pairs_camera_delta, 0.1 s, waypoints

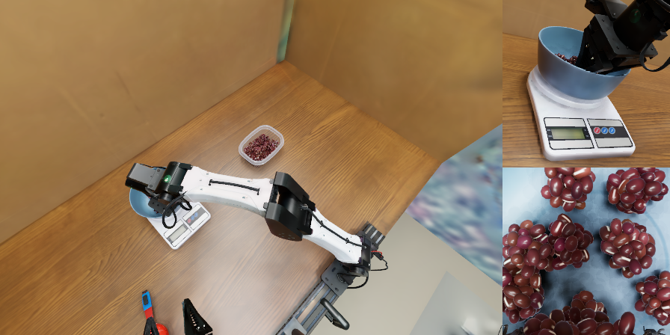R -257 99 711, -38 26 89, 45 -79 42, 40. L -174 313 493, -37 -78 51, 86 -49 -12, 89. Camera 766, 1 -47 -88

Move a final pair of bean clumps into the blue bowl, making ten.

R: position x=-10 y=-5 z=+12 rotation rx=+0.6 ry=-0.5 rz=+1.4 grip=-3 | L: position x=+0 y=+0 z=+0 rotation rx=+0.0 ry=+0.0 rz=+0.1
